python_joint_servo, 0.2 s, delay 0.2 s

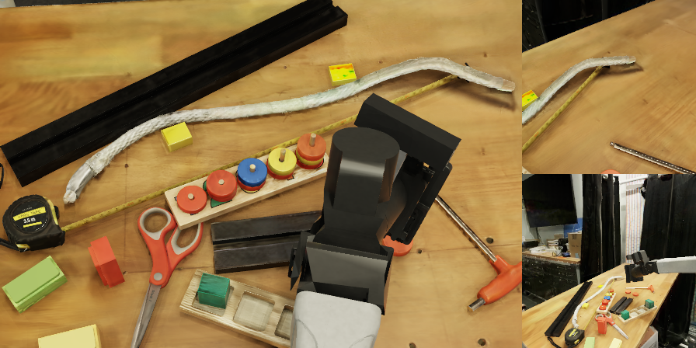R joints -7 115 101 -13 18 12, 567 -111 92, 80 -41 -44, -47 -88 -4, 48. Camera 150 -1 777, 52 5 -85, 9 -100 0
arm.servo_j([-0.119, 2.006, 1.761, -0.235, 0.311, 0.210])
arm.gripper.move(0.048)

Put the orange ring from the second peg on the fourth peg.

arm.servo_j([-0.132, 2.033, 1.726, -0.201, 0.258, 0.162])
arm.gripper.move(0.049)
